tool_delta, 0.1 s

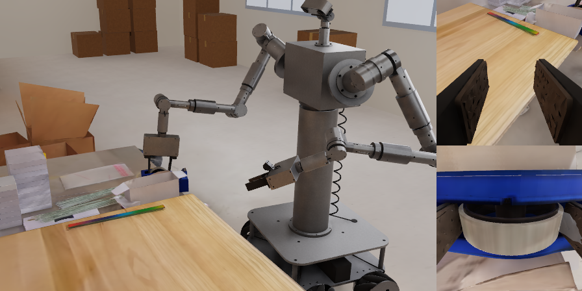R -257 811 1898, -11 99 -2, 97 12 20, 78. L 110 653 1420, -86 46 25, 31 7 95, 35. Camera 908, 0 34 94, 100 0 0

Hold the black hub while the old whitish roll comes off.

R499499501501500500500 L502499501500500500499
